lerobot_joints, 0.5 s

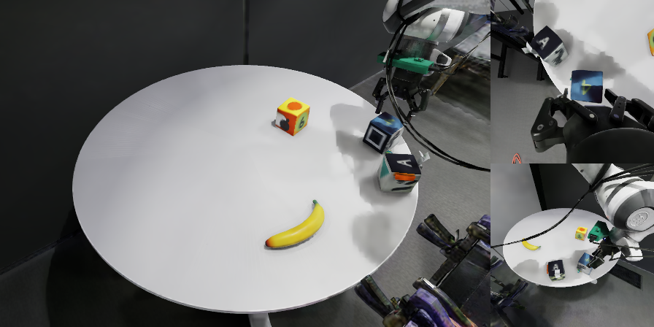R joints -23 66 -23 -66 34 103 37, 546 -358 87, -16 38 -91, 99 5 -16, 84. Camera 215 473 679, 55 -45 -70, -64 -77 1
{"j1.pos": -22.6, "j2.pos": 65.9, "j3.pos": -23.4, "j4.pos": -66.2, "j5.pos": 33.6, "j6.pos": 103.0, "j7.pos": 37.1, "grip.pos": 100}

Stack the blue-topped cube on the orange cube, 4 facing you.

{"j1.pos": -22.7, "j2.pos": 65.1, "j3.pos": -23.1, "j4.pos": -68.3, "j5.pos": 34.4, "j6.pos": 105.1, "j7.pos": 36.1, "grip.pos": 100}
